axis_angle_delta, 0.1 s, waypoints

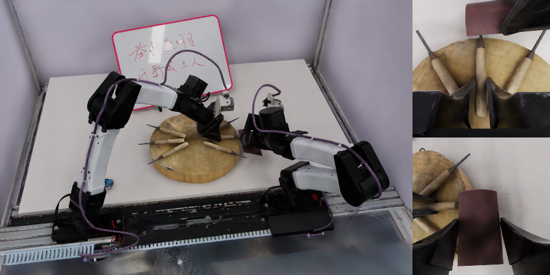R 237 -220 76, 86 14 -49, -5 -94 -34, 66. L 277 -117 64, -5 -77 -64, -100 6 1, 15. Camera -739 62 1041, 72 -10 -69, -13 -99 0

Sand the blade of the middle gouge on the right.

right position: 6.2 -0.1 1.6; rotation: -0.07 -0.99 0.09 9.3; gripper: 4.6
left position: -1.2 1.4 -2.4; rotation: 0.84 0.55 0.02 5.8; gripper: 0.0
